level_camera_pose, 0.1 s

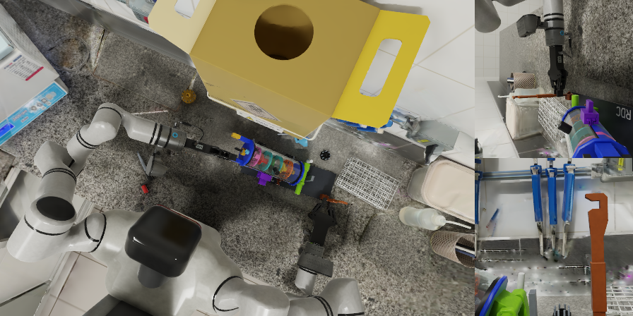R 289 869 -48, 33 8 94, 94 0 -33, 12. L -25 761 87, 87 43 -23, -42 90 12, 34. Camera 933, 0 99 11, 100 0 0
R572717238533508594594500467012 L494690272587543477458590512034

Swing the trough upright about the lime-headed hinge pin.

R572717238533508594594500467000 L497683271586545477457589516034
